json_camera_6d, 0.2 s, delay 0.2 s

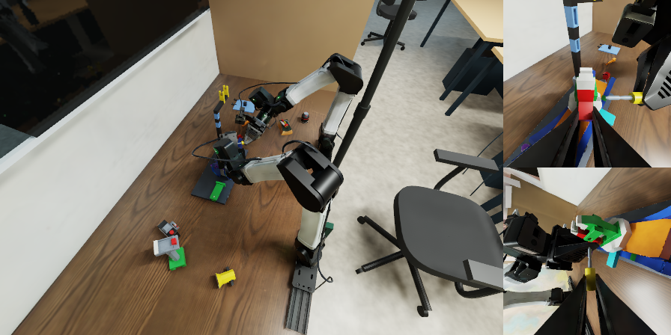R -21 -103 876, -55 82 -18, -12 14 98, 12. L -88 -67 868, -17 -41 90, 98 -16 11, 16. Camera 782, 0 -62 -79
{"right": {"position": [-0.021, -0.103, 0.876], "rotation": [-0.827, -0.561, -0.021, -0.118, 0.137, 0.984], "gripper": 0.012}, "left": {"position": [-0.088, -0.067, 0.868], "rotation": [-0.095, -0.898, -0.429, 0.981, -0.158, 0.114], "gripper": 0.016}}

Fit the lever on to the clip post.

{"right": {"position": [-0.025, -0.106, 0.877], "rotation": [-0.829, -0.559, -0.032, -0.130, 0.137, 0.982], "gripper": 0.000}, "left": {"position": [-0.090, -0.069, 0.869], "rotation": [-0.099, -0.903, -0.418, 0.970, -0.180, 0.161], "gripper": 0.000}}
